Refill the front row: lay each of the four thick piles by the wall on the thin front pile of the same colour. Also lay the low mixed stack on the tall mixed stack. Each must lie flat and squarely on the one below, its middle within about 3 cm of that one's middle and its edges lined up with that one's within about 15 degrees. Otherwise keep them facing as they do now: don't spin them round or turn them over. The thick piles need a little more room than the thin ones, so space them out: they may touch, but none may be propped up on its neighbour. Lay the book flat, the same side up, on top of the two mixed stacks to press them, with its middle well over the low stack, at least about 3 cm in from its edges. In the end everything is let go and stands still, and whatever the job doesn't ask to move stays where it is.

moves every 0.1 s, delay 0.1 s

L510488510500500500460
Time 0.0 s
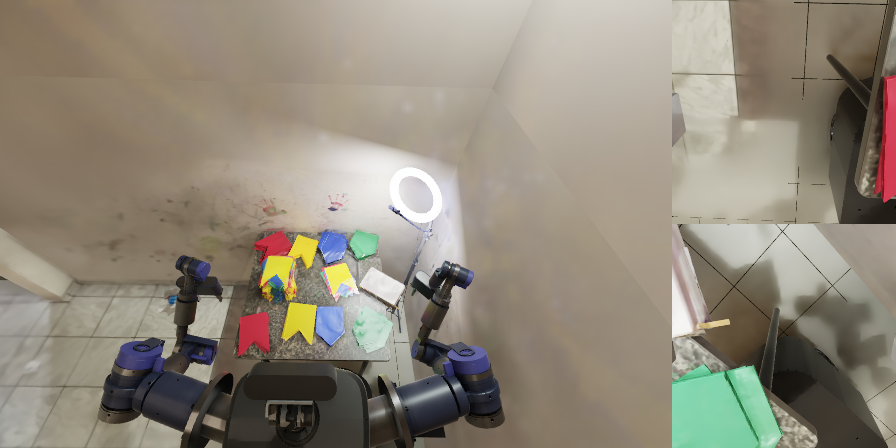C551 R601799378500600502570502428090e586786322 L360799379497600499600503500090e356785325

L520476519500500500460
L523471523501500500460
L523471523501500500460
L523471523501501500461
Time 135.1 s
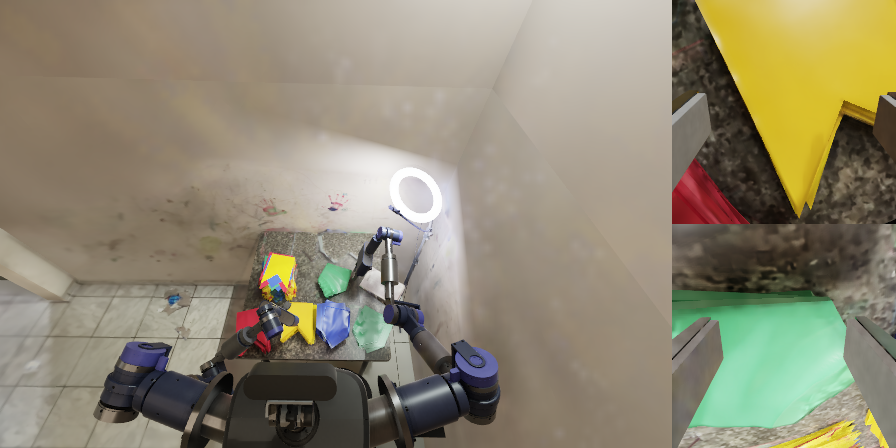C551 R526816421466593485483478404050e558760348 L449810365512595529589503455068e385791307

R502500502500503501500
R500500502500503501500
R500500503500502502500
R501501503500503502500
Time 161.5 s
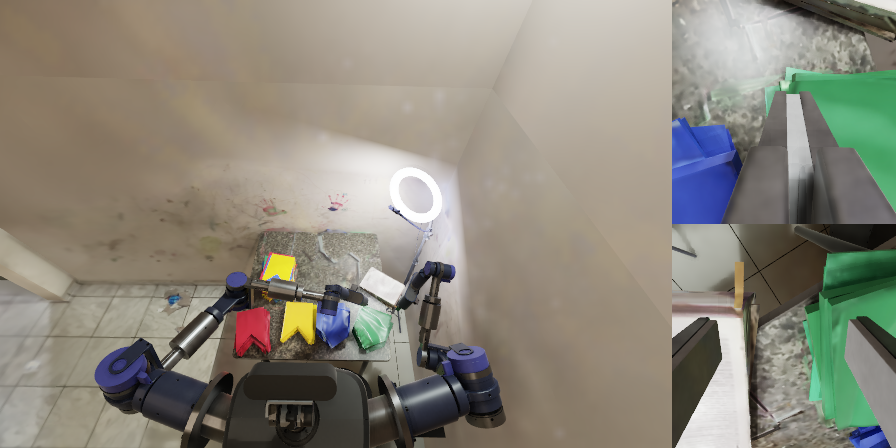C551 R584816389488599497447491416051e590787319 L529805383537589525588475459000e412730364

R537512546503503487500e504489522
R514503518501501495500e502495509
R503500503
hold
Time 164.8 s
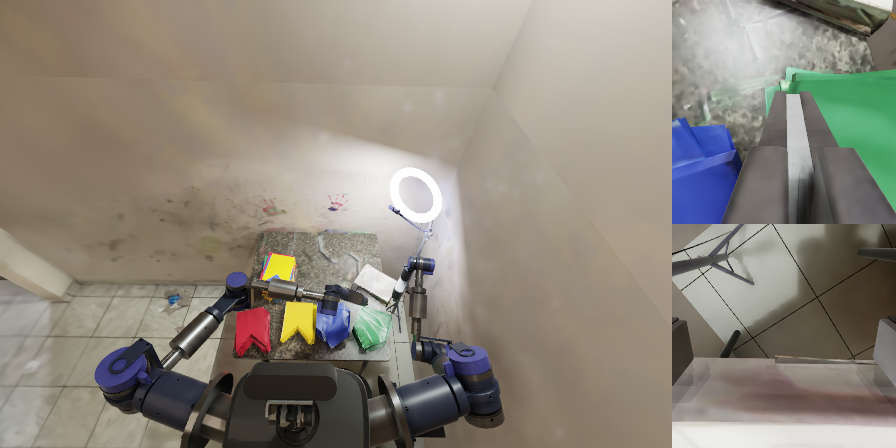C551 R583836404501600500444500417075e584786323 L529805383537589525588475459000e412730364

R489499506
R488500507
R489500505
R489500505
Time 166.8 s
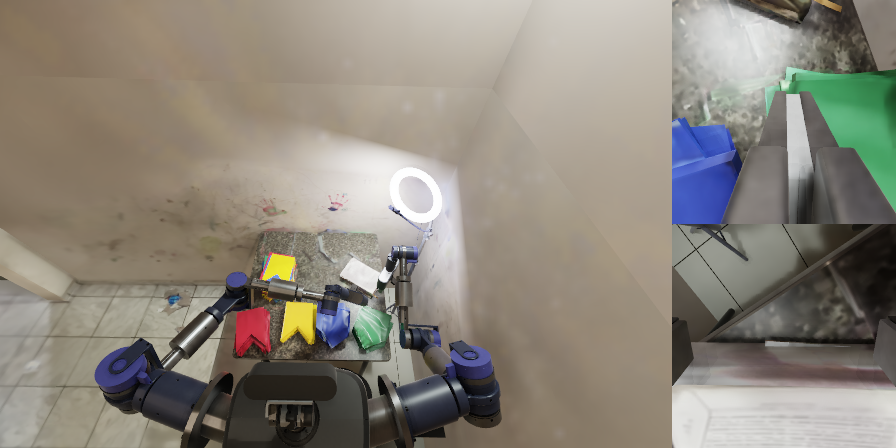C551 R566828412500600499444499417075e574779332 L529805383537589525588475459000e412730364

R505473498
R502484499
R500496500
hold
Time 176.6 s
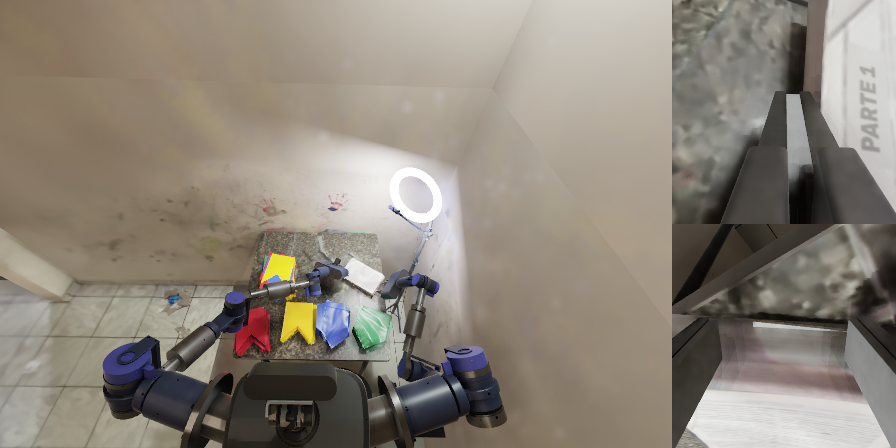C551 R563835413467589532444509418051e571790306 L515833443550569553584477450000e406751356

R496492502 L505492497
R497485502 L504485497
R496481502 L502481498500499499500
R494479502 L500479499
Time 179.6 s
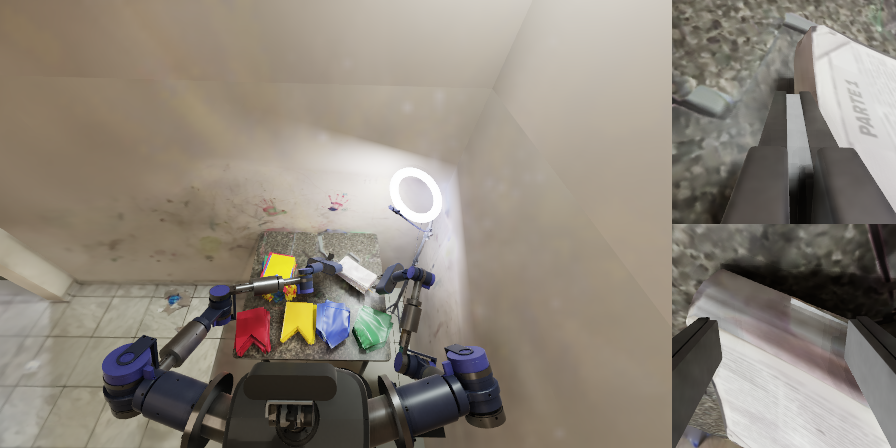C551 R553822414465589530448508415051e568788311 L504820443547568556586479454000e390749362

R490494502500500501500 L496495497499499499500
R487494502e502500503 L493494496
R490495502e504501501 L496496497
R490495501500500502500 L496495497500499498500
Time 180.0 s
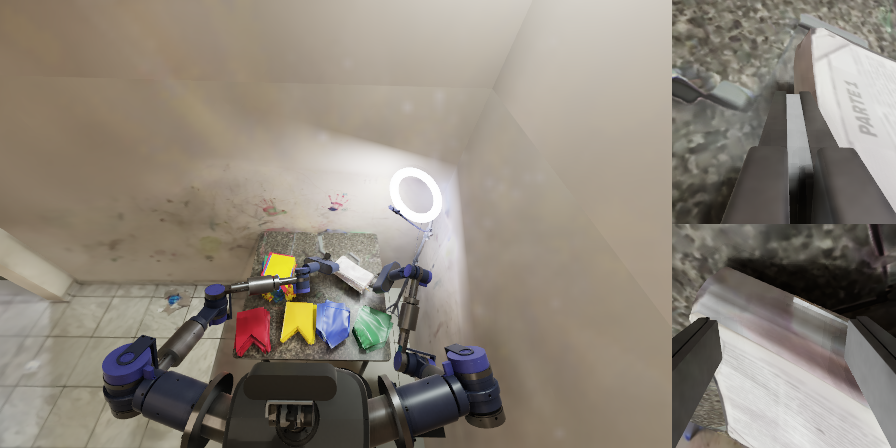C551 R550821414465589530449509415051e568787312 L501818443546569556587479455000e386750363

R487493501500499502500 L493493496
R491495502 L497495497
R490495502 L496495497499499499500
R487493501500500501500 L493494496
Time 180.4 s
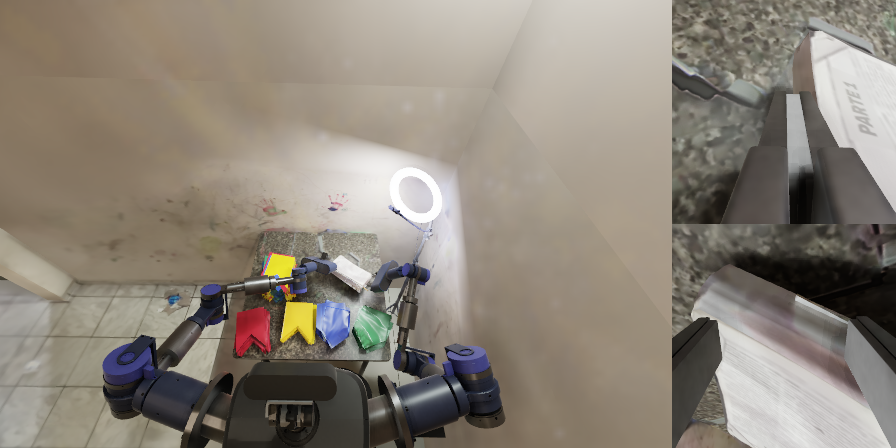C551 R547819415464588529450508414051e567787313 L497817442545569557588479457000e382750363

R490494502 L497495497
R490495502500500502500 L496495497500499498500
R487494501e502500502 L493494496
R490495501e504501501 L496496497
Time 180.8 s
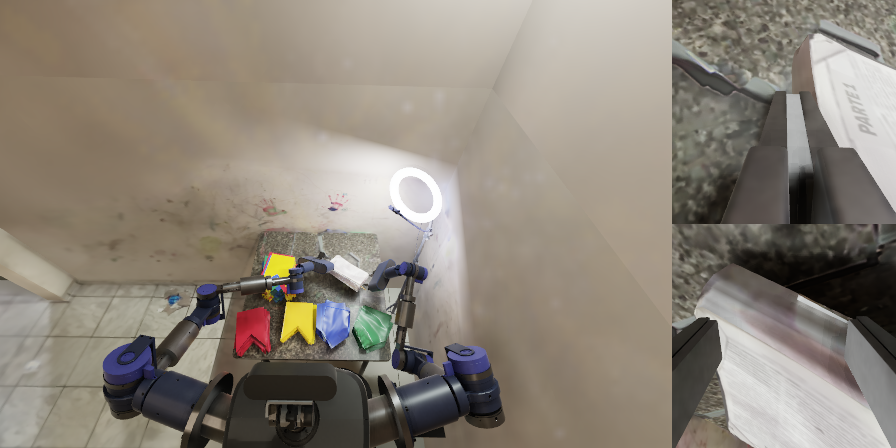C551 R543818415463588529452508413051e566786314 L493815442544568558588478458000e378750363

R491495502501500501500 L496495497499499499500
R487494502 L493494496
R490495502500500502500 L496496497
R490494502 L496496497500499498500
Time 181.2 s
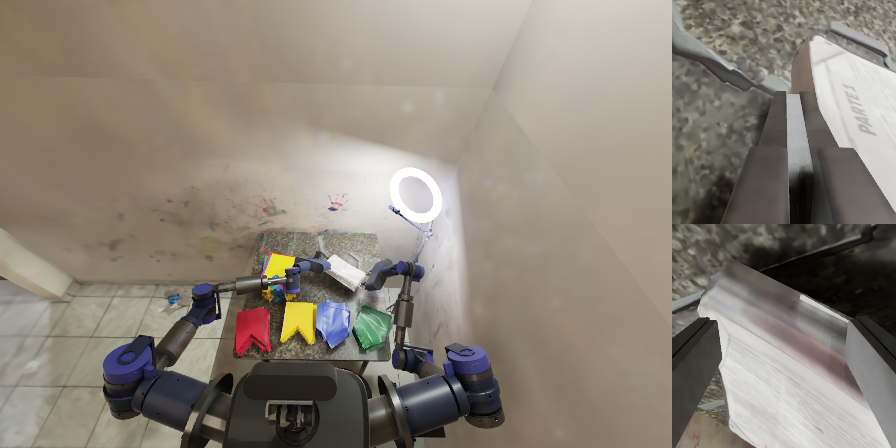C551 R539816415462588529453509412051e566786315 L489813442543569558589478460000e373750363

R487493502500500502500 L493494496
R490495501 L496496497
R490495501500500501500e504500503 L496495497499499499500
R487494501e504499505 L493494496
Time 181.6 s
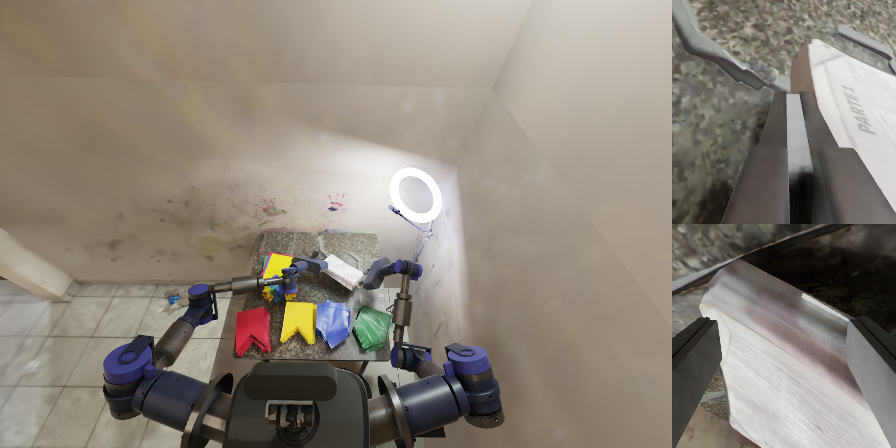C551 R536815416461588529454509412051e565785316 L486811441543568559589478461000e370750363

R491495502 L497495497
R491495502500500502500 L497495496500499499500
R487493502 L493494496
R490494502 L496496497
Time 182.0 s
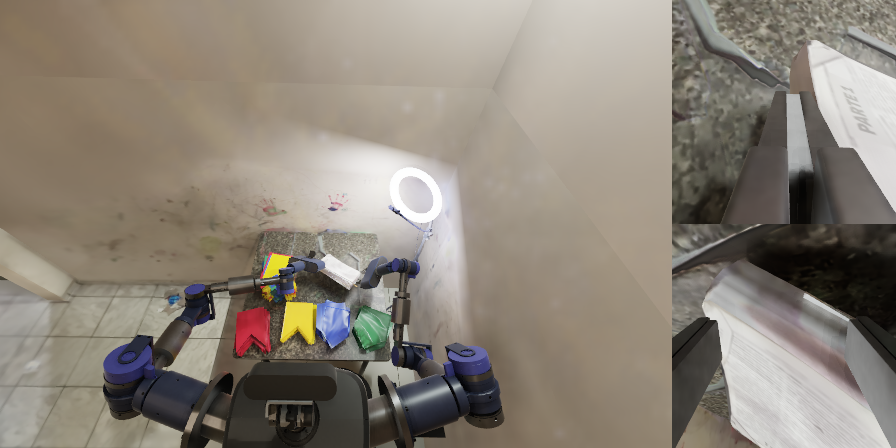C551 R532813416460587528456508411051e565785317 L482809441541568560590479462000e367750363

R490495501500499502500 L496496497499499498500
R487494501 L493494496
R490494502 L496495497
R490494502500500501500e504499505 L496495497500499499500
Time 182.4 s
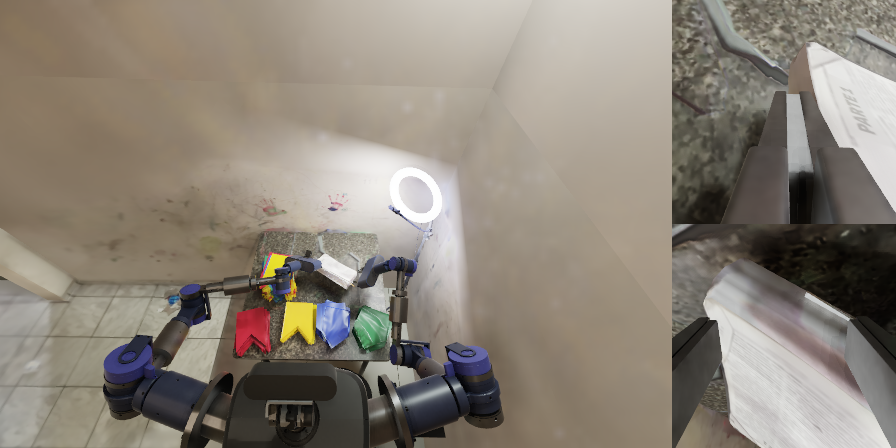C551 R528812416459587527457508410051e564784318 L478808440541568560591478464000e363750363

R488493502500499501500e504499506 L494494496500498499500
R491495502 L497496497
R490495502 L496496497
R487493502500500502500 L493494496499499498500
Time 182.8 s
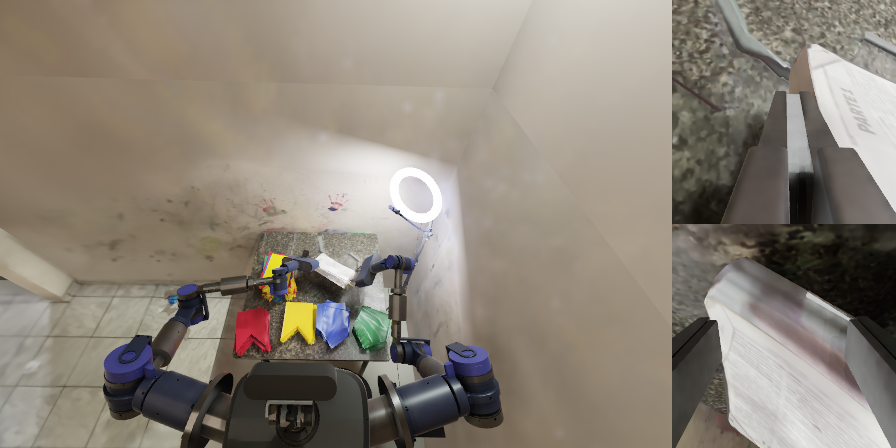C551 R525810417459587526460508409051e564783320 L473806440539568562591478466000e360750363

R490494502 L496495497
R490495501500500502500 L497495496500499499500
R487494502500499502500 L493494496
R490494502e504499505 L496496497499499498500
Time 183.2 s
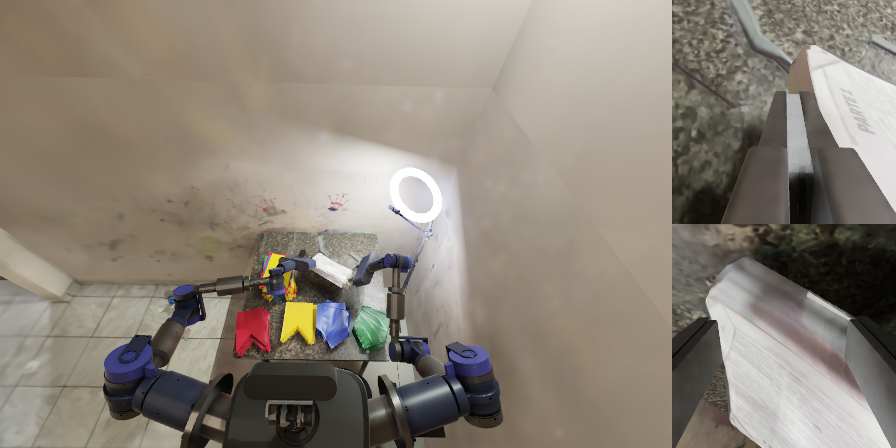C551 R522809417457587526461508408051e563783321 L470804439538568562592478467000e357750362

R490494502e504499505 L496496497
R488494502500499502500 L494494496500499499500
R491494502 L497495497
R491494502 L496495496500499498500
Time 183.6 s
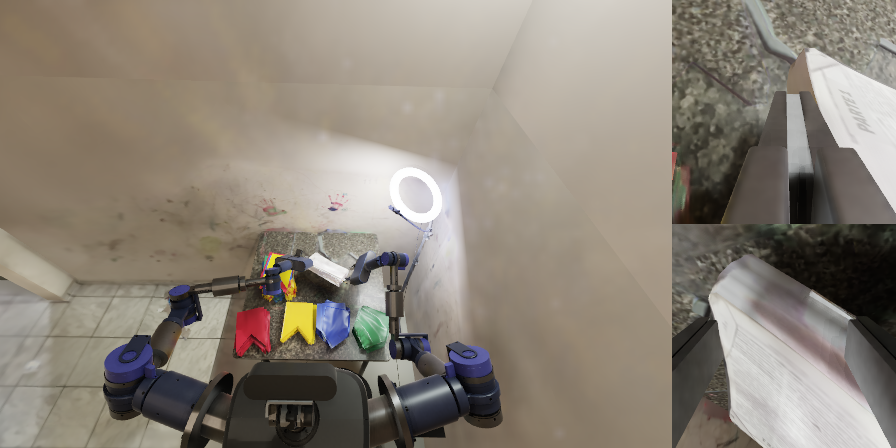C551 R518807418456586525463508407051e563782323 L466803439537568563593478469000e354749362

R487493502500500502500 L493494496499498498500
R490495502 L496496497
R491495502500499501500 L497495496
R488493503e502496508 L493494496500499499500
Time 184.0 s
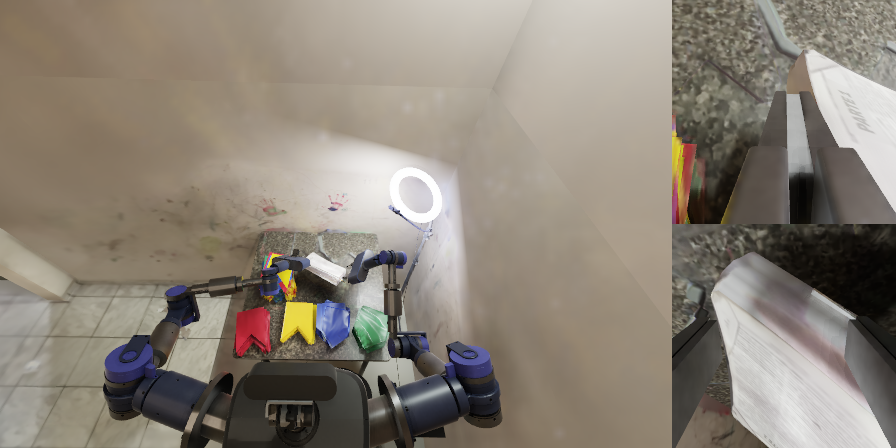C551 R514805419455586524466508406051e562781325 L462801438536568564593478471000e350749361

R490494502500500502500 L496495497
R490494502500499502500 L497495497500499498500
R487493503500499502500 L493494496500498498500
R491494502 L496496497
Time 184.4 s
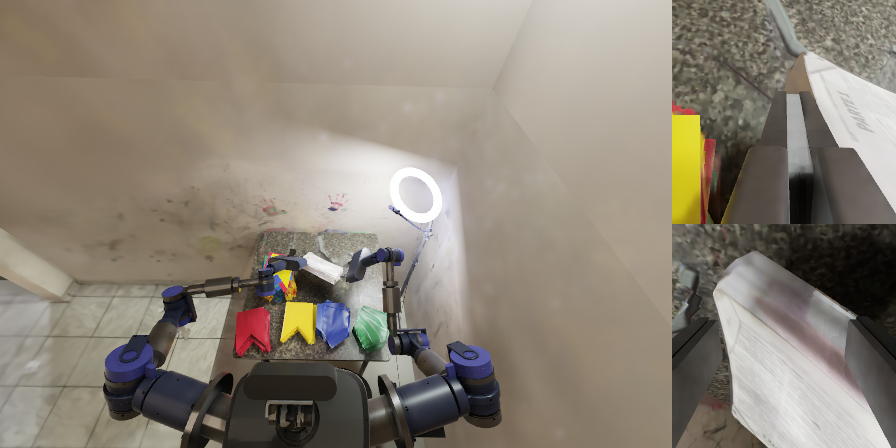C551 R511803419453585523468508405051e562779327 L457799437534568565594478474000e348749360

R491494502499500502500 L497496497499499499500
R487493503499499502500 L493495496499498499500
R490495502 L496496497
R489495502500500502500 L496496497
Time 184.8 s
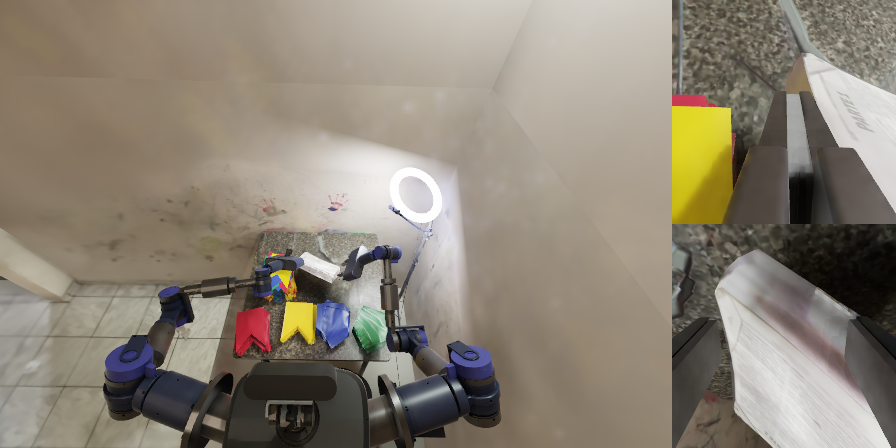C551 R508802420452585522470508405051e561778329 L454798437532568565595478476000e345749360

R486494502500499502500e502497506 L493495497500499498500
R490495501e504498505 L496497498
R490496502500500501500 L496497497500499499500
R486495503500499502500 L493495496500498499500
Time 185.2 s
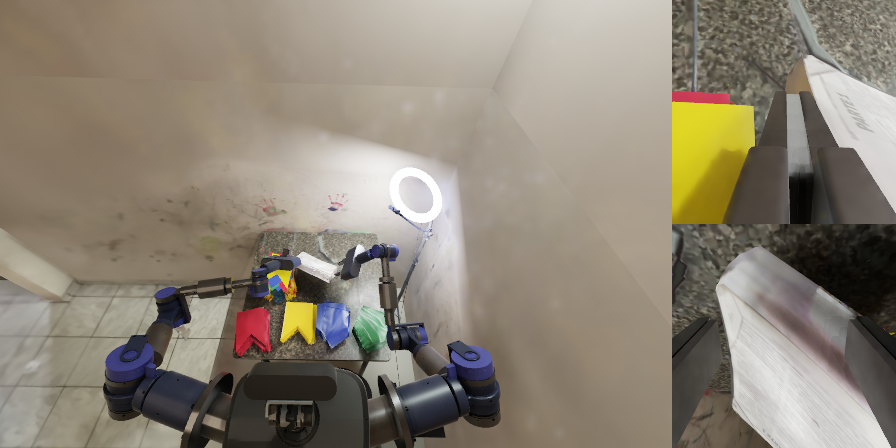C551 R503801421451585521473508404051e561777330 L450796436531568566595478478000e342749359

R490495502 L496496497
R490496502 L496497497
R486495502500500502500 L493497497499499498500
R489496501 L496498498
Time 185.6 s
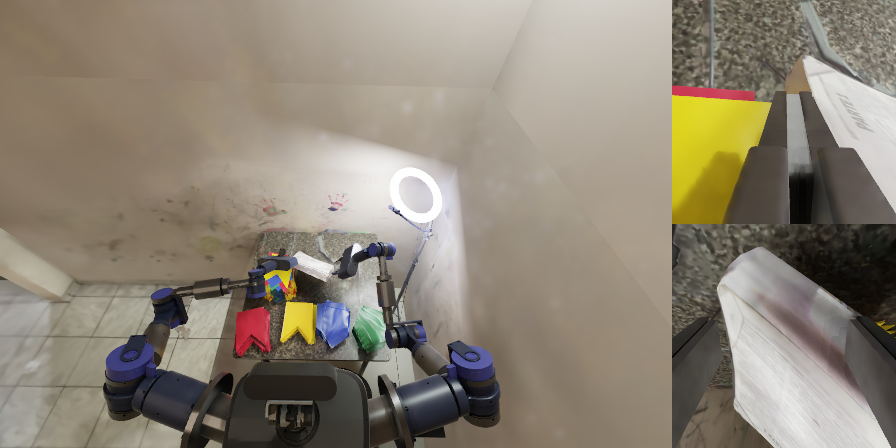C551 R500800421450584520475508404051e559776332 L446795436530568567596478480000e339748358

R489496502499500501500 L496497497
R486495502499499501500e501495508 L492496497500499499500
R490496502e504498505 L496497498
R490497502 L496497497
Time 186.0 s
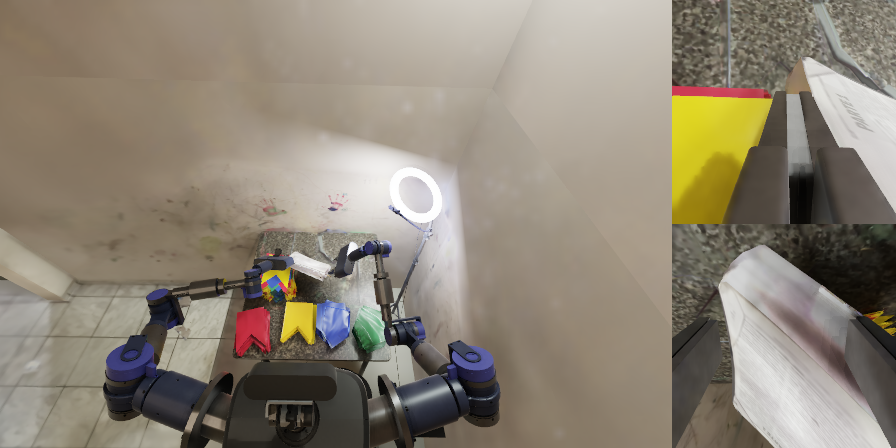C551 R496799422449584519477508403051e558774334 L442794436528568568596478482000e336748356

R486496502500500502500 L492497497500499498500
R489496501 L496498498e496505494
R489496501 L496498497e496505495
R486496502499500502500 L492498497499499499500
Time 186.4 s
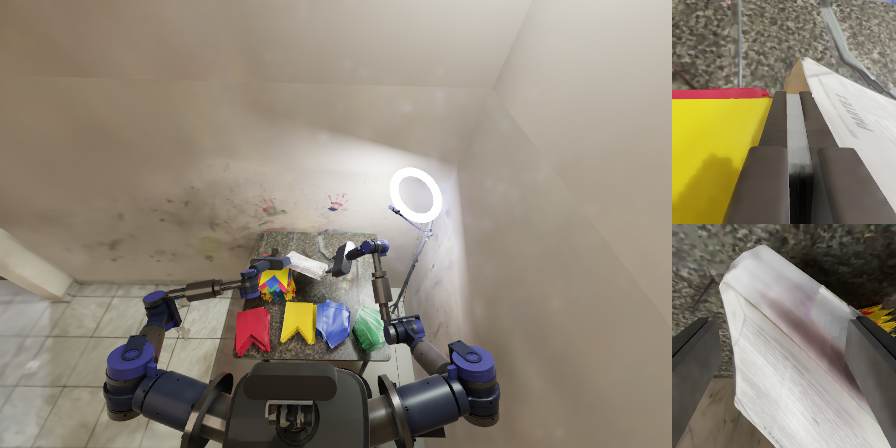C551 R492798423448583519478508403051e558773335 L438794435528568568596478483000e333748355

R489497501e502497505 L496498498
R489496501500500501500e503497505 L496498498
R487496503 L492498497500499498500
R490497502 L496498497
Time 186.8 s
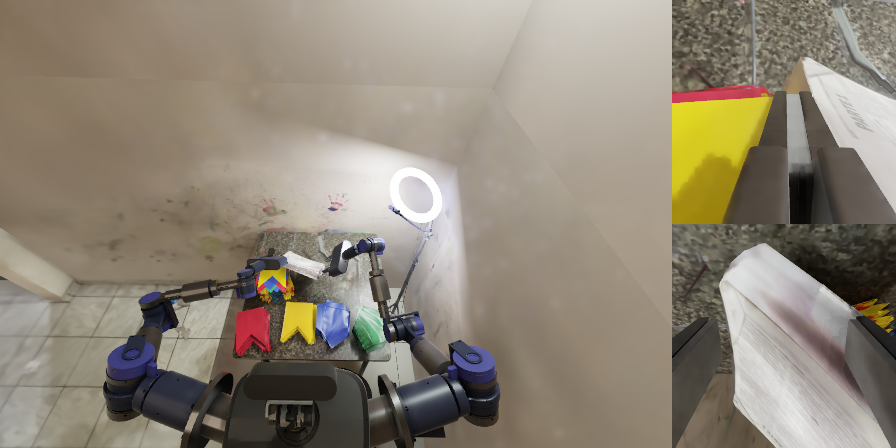C551 R488798423448583518480508402051e557771336 L433793435526568568596478485000e330748353

R489497501499500502500 L496498498
R485496502 L492497498
R489496502 L495498498500499499500e496506494
R489497501500500502500 L496499498e498507493
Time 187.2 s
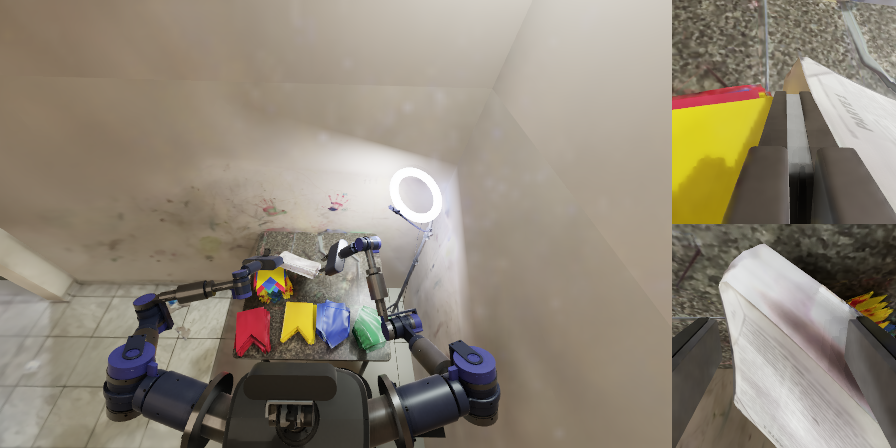C551 R484797424447583517481508402051e556770338 L429792434525568569597478486000e327748351

R486497501e501496505 L493499497
R489497501e502497506 L496499497
R490497502499500501500 L496499497500499498500
R486497502 L492498498
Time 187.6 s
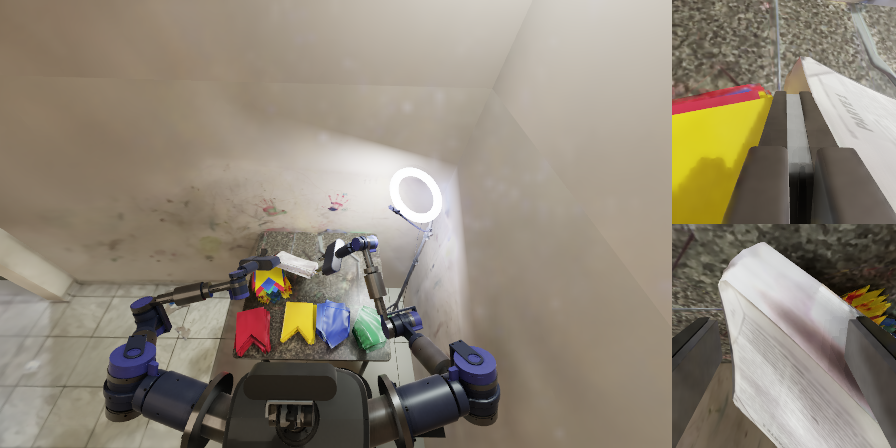C551 R480797424446583516483508402051e555768339 L425792434524568569597478488000e325749349

R488496501 L495499498
R489496501500500502500 L496499498499499499500
R486497501 L493498498e495504493
R489497501 L496498498e496506492
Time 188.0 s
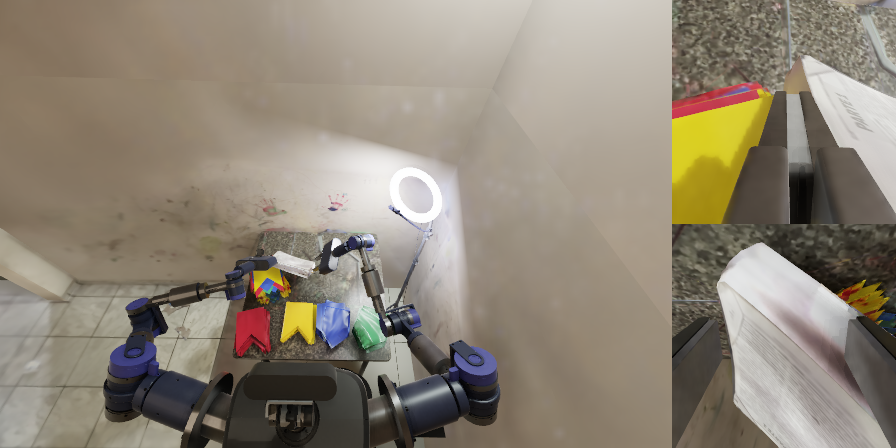C551 R476797425445582516485508402051e554766340 L421792434523568569597478489000e322748347

R488497501499500501500e501496506 L495499498
R485497502e500494507 L492499497500499498500
R490497502 L496499498
R489497501499501502500 L496499498
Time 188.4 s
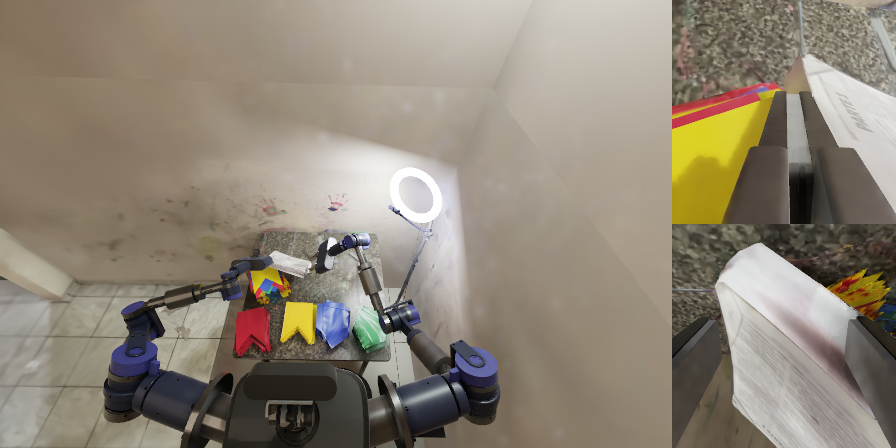C551 R471797425445582515486508401051e552764342 L416792433522568570597477491000e318749344

R485497501 L492499498
R489497501 L495499498500500499500
R489497501499500502500 L495499498e498505494
R485497501 L492499498500499499500e496506491
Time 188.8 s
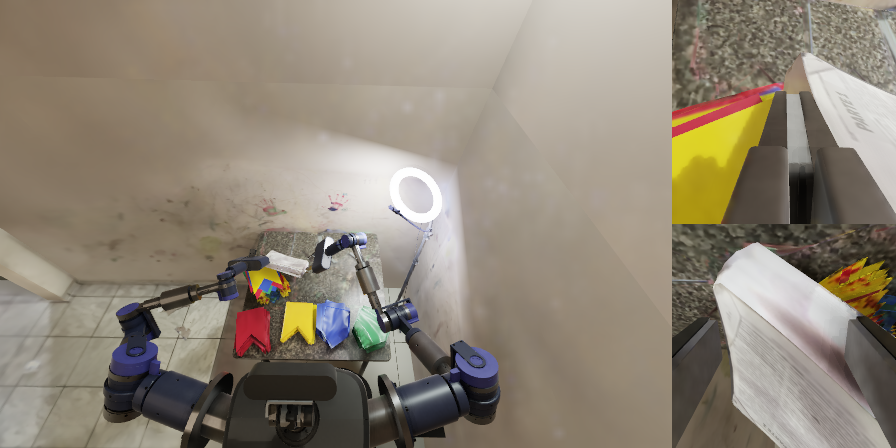C551 R467797426444582514487508401051e551762343 L412791433522568570597478491000e316748342

R489497501 L496500498
R489498501500500501500 L496500498
R486498501e499493506 L492499497500499498500
R489497501e501495505 L495499498
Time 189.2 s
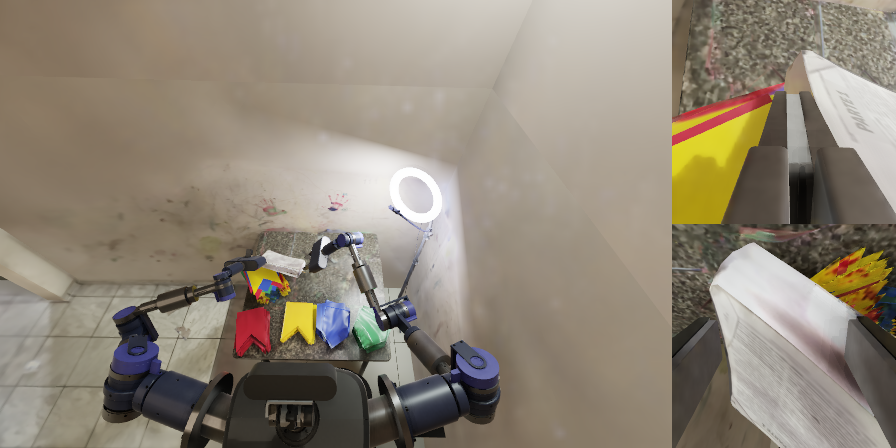C551 R462797426444582513489508401051e549760344 L407791433520568570597478493000e313749339

R489497502499500502500 L496500498
R486498502 L493500498
R489497501 L495499498500500499500e498505494
R489497500 L496500499499499499500e499506494
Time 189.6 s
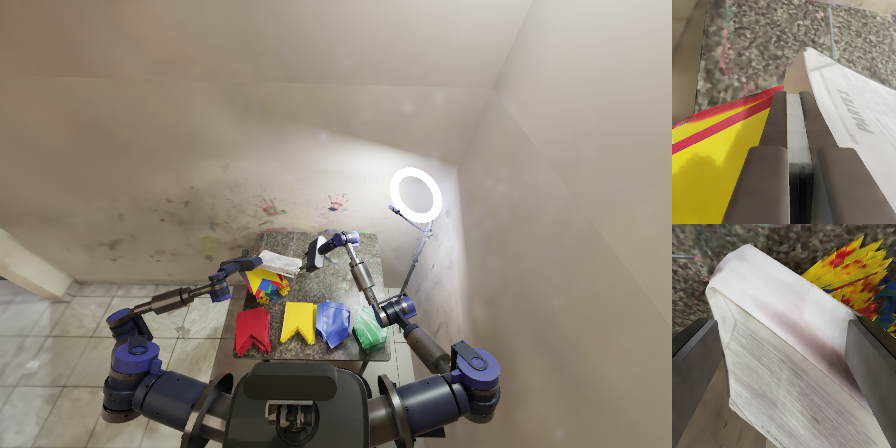C551 R459797426443581512490508401051e548757346 L403791433520568571597478494000e310748337

R488498501499500501500 L495501498
R489499501 L495500498
R489499501 L496501498500500499500
R489500501500500502500 L496502498
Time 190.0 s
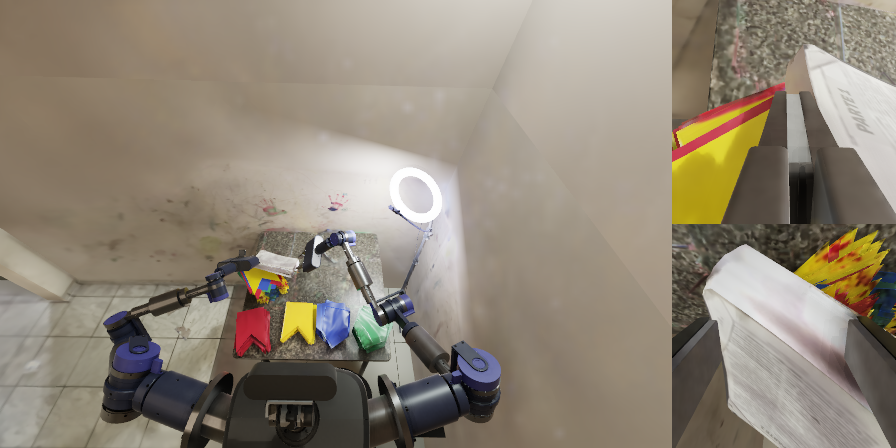C551 R455797427443581512492508401051e546755347 L400792432519568570597478495000e309749335

R491500501 L498502499500499498500e498505493
R492500501 L499502499e500507493
R494501500 L501504498
R497502500 L503505499
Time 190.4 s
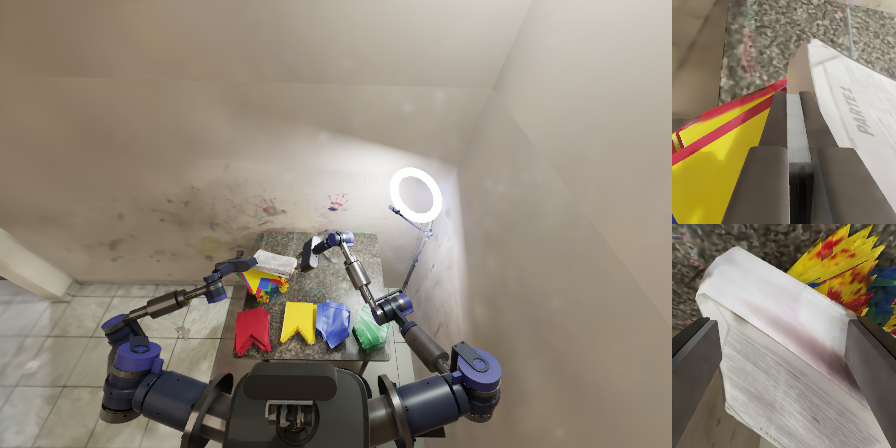C551 R453799427442581511493509401051e545754347 L397793432519568571597477496000e308750333

R498503500 L504504499
R497502500 L504504499
R498502500 L505504499
R498502500 L504503499
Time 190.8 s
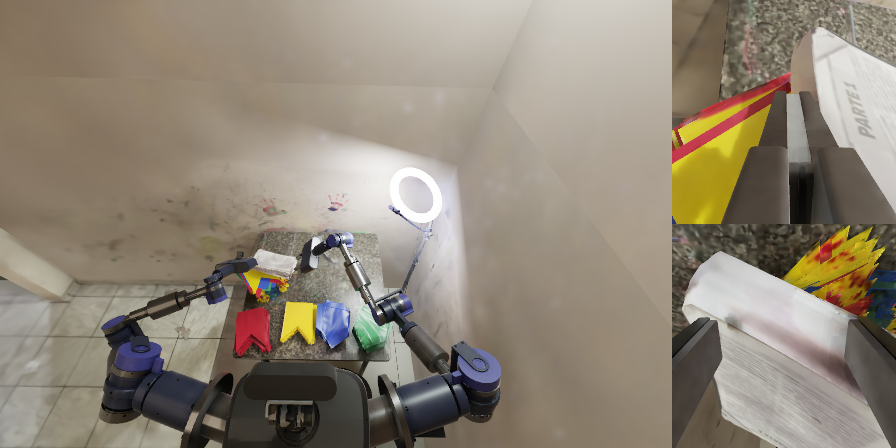C551 R452800427442581511493509401051e545755347 L397795432519568571597477496000e308751332

R497501500 L504502499e503507496
R497500500 L504502499e504508496
R498500501e504499504 L505503499
R498500501e504500504 L504503499
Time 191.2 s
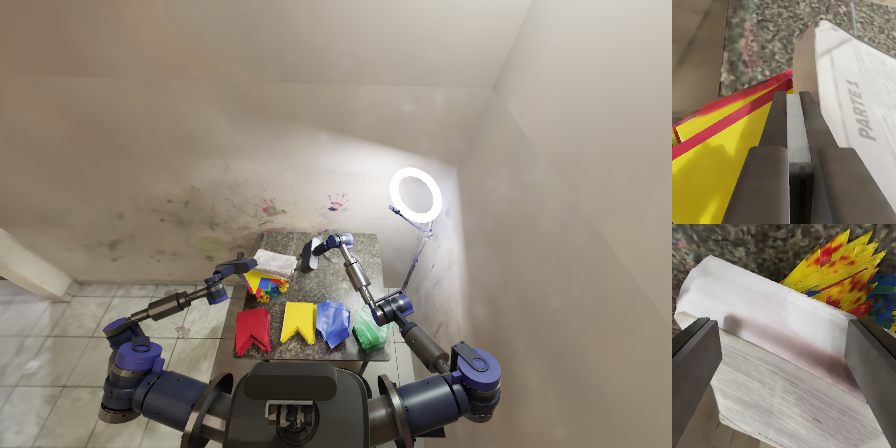C551 R452802427442581511493509401051e545755347 L397796432519568571597477496000e309753331

R498500501 L504502499
R498500500 L504502499
R498500500 L504502499
R497500500 L505502499
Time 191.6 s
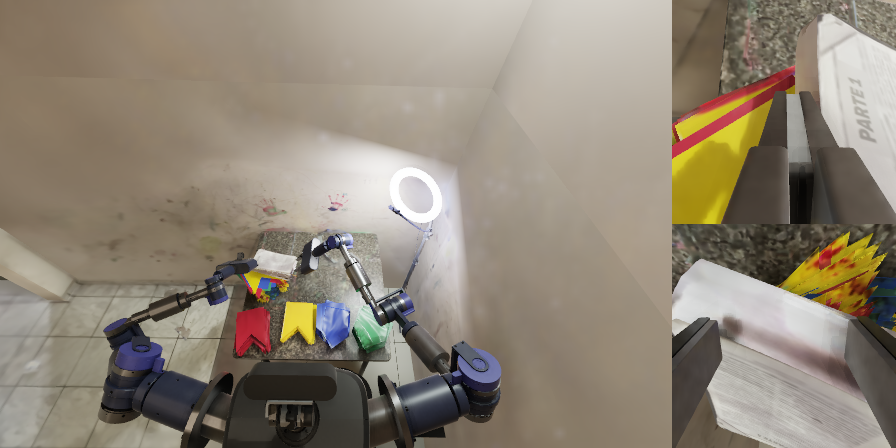C551 R452803427442581511493509401051e546755347 L397797432519568571597477496000e309753330

R497500500 L504501499
R498500501 L504501499e503507496
R498500501 L504502499e504508495
R498500500 L504503498
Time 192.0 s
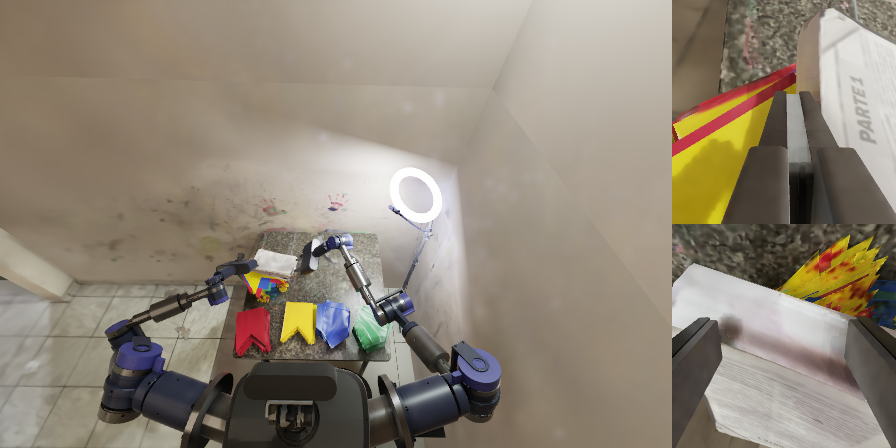C551 R452804427442581511493509401051e546755347 L397798432519568571597477496000e309755329

R497500500 L504502499
R497499500 L505501499
R498498500 L505500499
R498498500 L504499499
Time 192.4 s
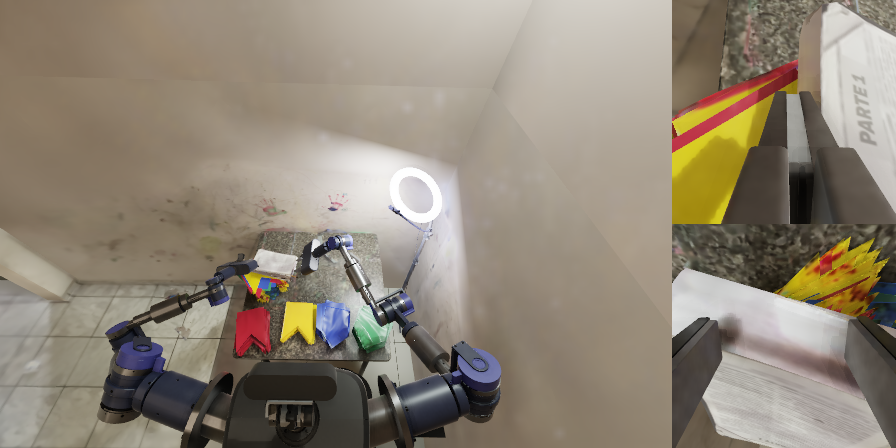C551 R452805427442581512493509401051e546756347 L397799432519568571597477496000e310756329

R498498500 L504499499
R498498500 L504500499
R497497500 L504500499
R497498501 L504499499
R498498501 L504499499
R498497500 L504499500
R498497500 L504499499
